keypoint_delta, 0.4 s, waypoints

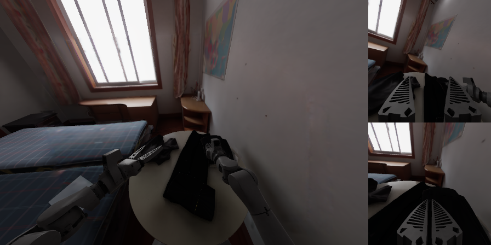R 171 560 557, -4 44 90, 99 -8 8, 9. L -179 407 390, 46 14 87, 84 -37 -39, 119. Base. Camera 668, -1 54 84, 100 2 0

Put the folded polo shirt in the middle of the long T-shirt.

R389461468520496503502498500 L500500500500500500500500500 B500500500
